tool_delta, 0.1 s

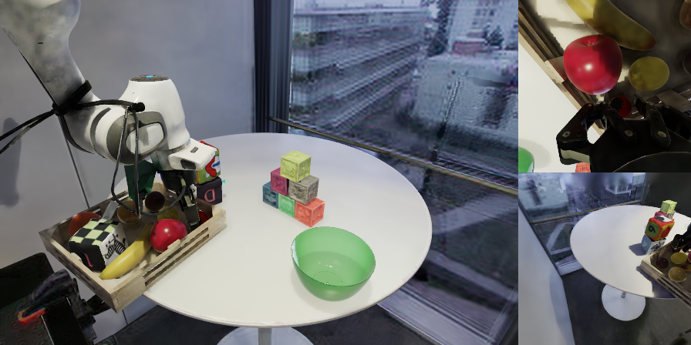R -165 454 593, 9 99 7, -41 -3 91, 53. Camera 483, 0 48 88, 100 0 0

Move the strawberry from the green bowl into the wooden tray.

R501499482500500500499
